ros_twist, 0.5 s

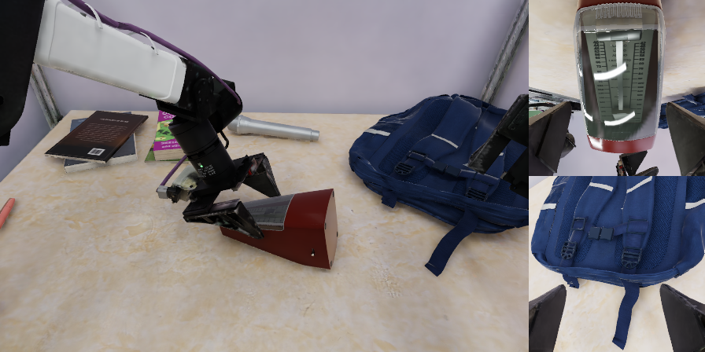R 283 -347 182, 89 -30 -34, -40 -87 -29, 90. L 313 -2 65, -15 -45 -88, 95 -31 0, 89. Camera -97 -4 464, 79 0 -62, 1 -100 1

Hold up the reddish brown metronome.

right_twist: {linear: {x: 0.000, y: 0.000, z: 0.000}, angular: {x: 0.00, y: 0.00, z: 0.00}}
right_gripper: {position: 0.090}
left_twist: {linear: {x: -0.002, y: -0.005, z: -0.009}, angular: {x: 0.00, y: 0.00, z: 0.00}}
left_gripper: {position: 0.089}
